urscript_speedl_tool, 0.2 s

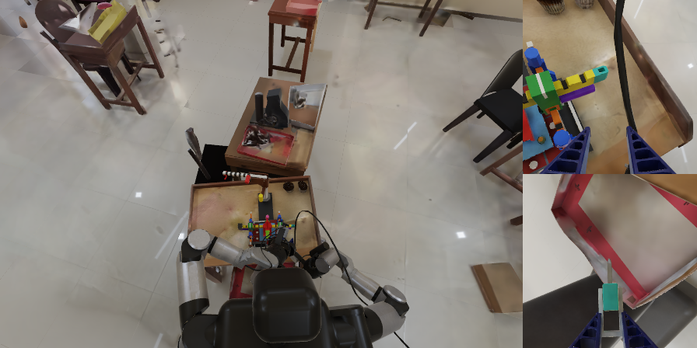R 125 1332 144, -56 82 -16, 69 56 45, 18. L 106 1145 309, 41 66 63, 90 -17 -40, 32. Camera 1338, -2 87 50, 100 2 0

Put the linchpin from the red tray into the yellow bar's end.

speedl(in_tool([0.042, 0.004, -0.099, 0.18, -0.04, 0.70]), a=5) # right
rq_move(255) # right
speedl(in_tool([0.000, 0.000, 0.002, 0.00, 0.00, 0.00]), a=5) # left
rq_move(175) # left
